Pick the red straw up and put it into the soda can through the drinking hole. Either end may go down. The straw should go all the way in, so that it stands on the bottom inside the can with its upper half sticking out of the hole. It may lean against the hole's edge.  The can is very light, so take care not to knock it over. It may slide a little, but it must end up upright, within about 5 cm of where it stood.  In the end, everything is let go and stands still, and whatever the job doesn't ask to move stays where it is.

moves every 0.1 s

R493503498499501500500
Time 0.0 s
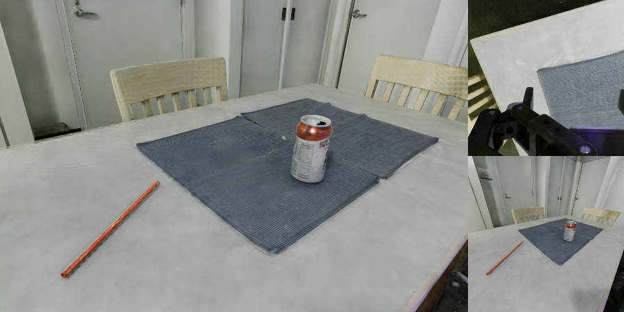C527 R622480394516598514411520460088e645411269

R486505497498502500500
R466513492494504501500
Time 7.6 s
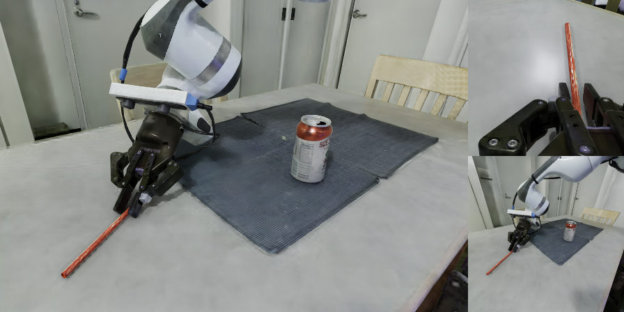C527 R461575348477556420404503529022e565473352

R498501500500500500478
R498501500500500500479
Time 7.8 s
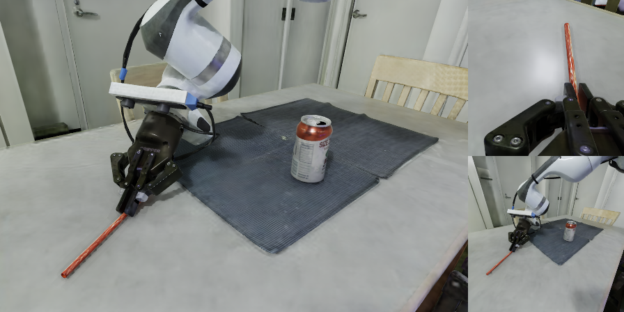C527 R461575348477556420404502529009e565473352

R499501500500500500490
R499501500500500500493
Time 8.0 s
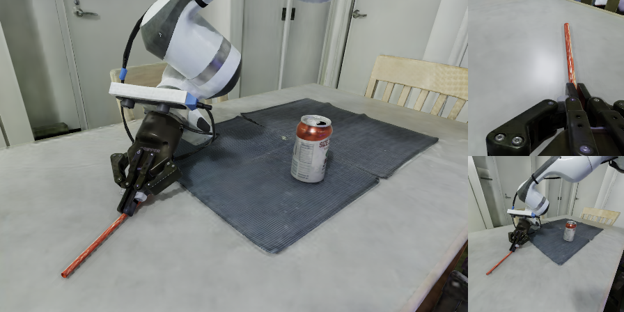C527 R460575348477556420404503529007e565473352

R499501500500500500493
R499501499500500500493
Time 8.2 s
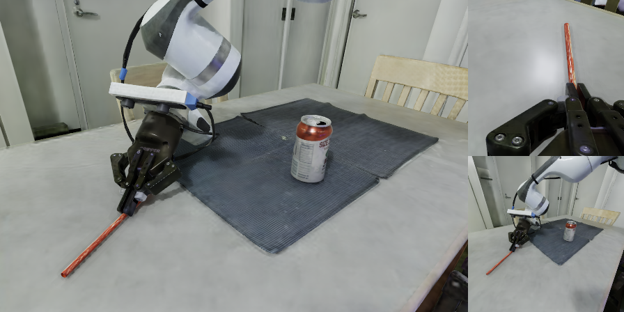C527 R460575348477555420404503529007e565473352

hold
hold
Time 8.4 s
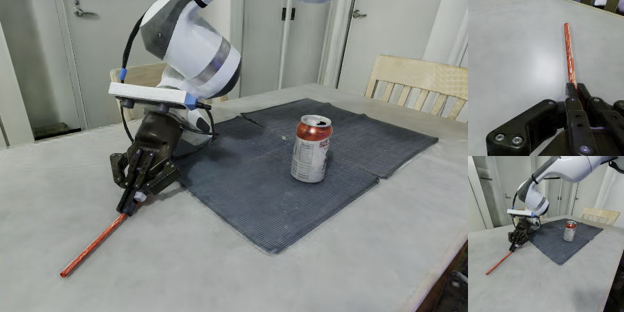C527 R460575348477555420404503529007e565473352

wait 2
R501494501
R502487502
R512469507504501498493
R521452512506501496493
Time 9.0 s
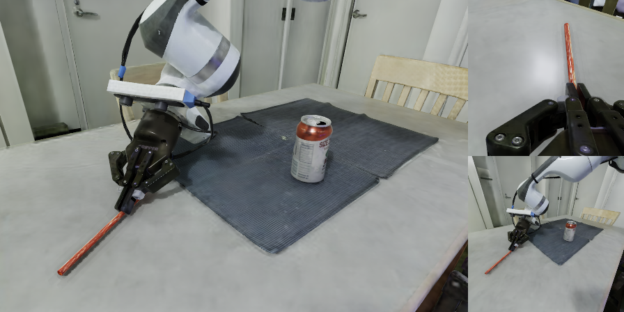C527 R460573348476556420405503530007e565471352

R538435519513503492493
R554426523519504488493
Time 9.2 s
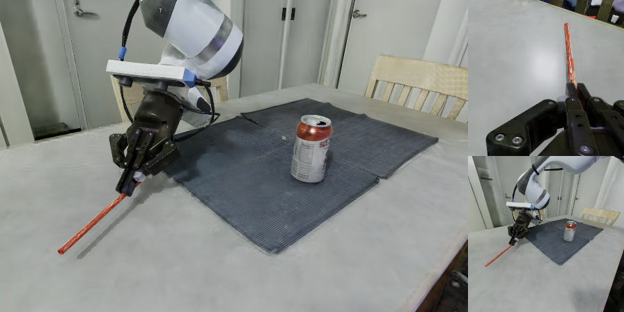C527 R461565352477559423405504531007e567463351

R566426524524506485493
R573429521527507483493
